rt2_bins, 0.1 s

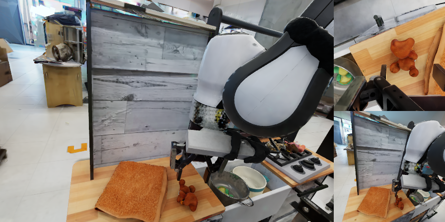R 524 257 200, 0 0 -100, 33 95 0, 71. Camera 261 481 514, 84 -38 -38, -35 -92 15

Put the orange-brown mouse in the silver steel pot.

0 129 128 122 128 128 132 55
